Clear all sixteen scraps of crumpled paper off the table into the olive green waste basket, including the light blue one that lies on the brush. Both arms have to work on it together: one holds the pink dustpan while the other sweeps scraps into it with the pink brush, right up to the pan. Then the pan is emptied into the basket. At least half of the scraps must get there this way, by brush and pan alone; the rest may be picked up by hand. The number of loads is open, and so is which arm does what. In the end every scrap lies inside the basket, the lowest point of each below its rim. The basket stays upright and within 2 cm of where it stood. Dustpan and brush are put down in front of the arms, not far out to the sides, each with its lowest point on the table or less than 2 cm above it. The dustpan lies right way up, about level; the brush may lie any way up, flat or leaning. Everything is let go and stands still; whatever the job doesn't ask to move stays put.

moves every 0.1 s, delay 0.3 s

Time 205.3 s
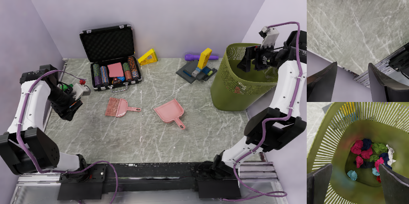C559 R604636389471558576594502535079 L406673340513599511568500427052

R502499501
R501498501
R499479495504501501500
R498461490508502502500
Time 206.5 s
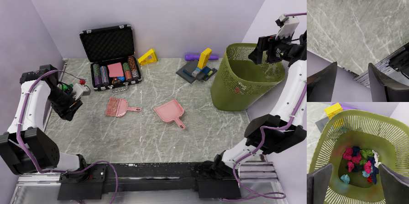C559 R608619386479549585596494527079 L406673340513599511568500427052

R491495494500499504500
R493494495
R495494496
R497494497
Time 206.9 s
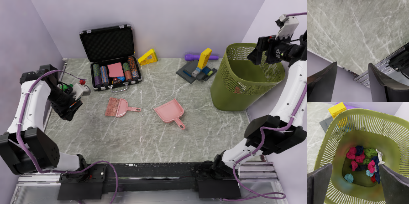C559 R606620385477550583596499528079 L406673340513599511568500427052

R499495498
hold
R501502502
R502502502
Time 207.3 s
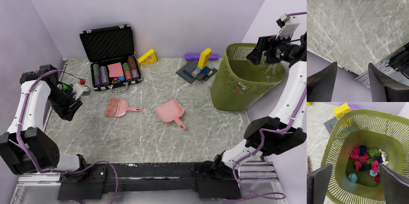C559 R605618384476549584596500528079 L406673340513599511568500427052

R502503502
R502502502
R502502502
R502502502
R502502502
R502502502
R501502502
R501502502
R501502502
R501502502
R501501501
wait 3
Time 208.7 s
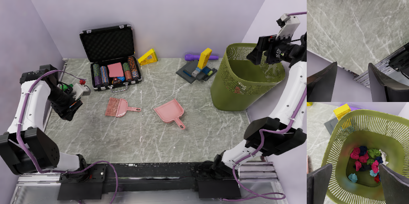C559 R605618384476549584596500528079 L406673340513599511568500427051

hold
hold
hold
hold
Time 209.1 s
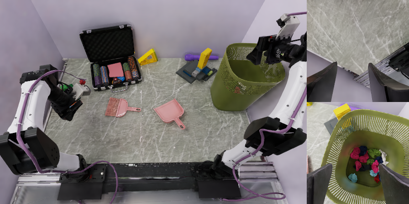C559 R605618384476549584596500528079 L406673340513599511568500427051

hold
hold
hold
hold
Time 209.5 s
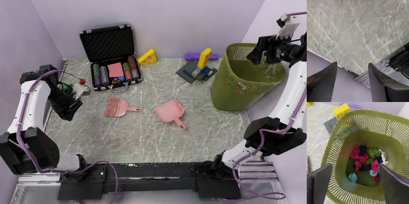C559 R605618384476549584596500528079 L406673340513599511568500427051

hold
hold
hold
hold
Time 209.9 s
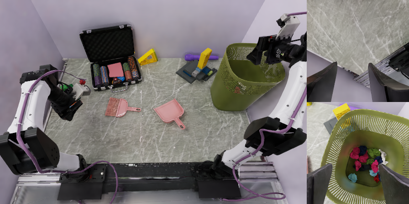C559 R605618384476549584596500528079 L406673340513599511568500427051

done
